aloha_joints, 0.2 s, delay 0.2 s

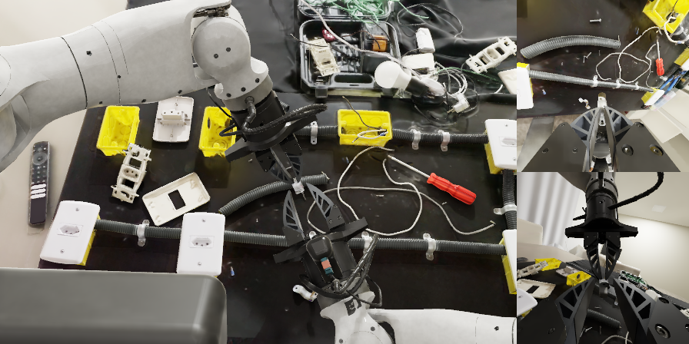R joints -44 -28 -26 -115 16 -24 -69, 372 -131 160, 93 37 6, 33 -89 32, 30. L joints 3 -82 13 -62 155 28 66, 400 -117 168, -31 -44 -84, 35 -88 33, 13. Camera 29 -79 819, 50 3 -86, 5 -100 0
[0.058, -1.429, 0.225, -1.075, 2.704, 0.483, 1.152, 0.15, -0.775, -0.484, -0.461, -2.005, 0.284, -0.416, -1.211, 0.33]

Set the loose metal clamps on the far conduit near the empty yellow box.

[0.042, -1.456, 0.242, -1.007, 2.773, 0.530, 1.144, 0.07, -0.821, -0.347, -0.499, -2.103, 0.222, -0.409, -1.166, 0.34]
